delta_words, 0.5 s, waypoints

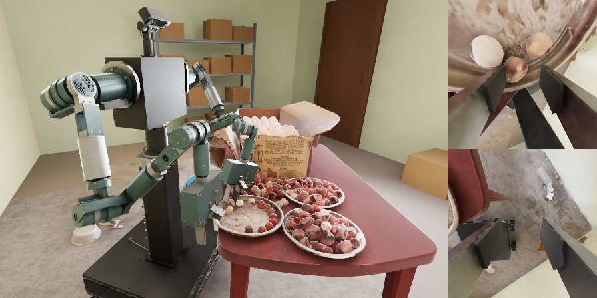R -49 440 547, 2 100 -5, -35 -4 -93, 45. L 27 531 881, -31 94 -17, -71 -35 -61, 40. Camera 578, 0 34 94, 100 0 0

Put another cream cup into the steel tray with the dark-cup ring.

R right 5 away 7 ccw 1 close 7 L right 33 up 70 away 27 cw 4 tipright 4 close 1
